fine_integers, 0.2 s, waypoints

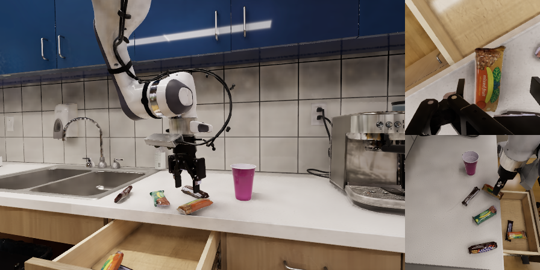R 535 -90 258, 4 -3 -100, 53 85 -1, 78. Camera -44 -259 444, 98 20 -3, 20 -98 -1
53521,-8979,25819,8557,29734,-317,7833

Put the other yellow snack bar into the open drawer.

55311,-10792,25012,9195,30022,8,7811
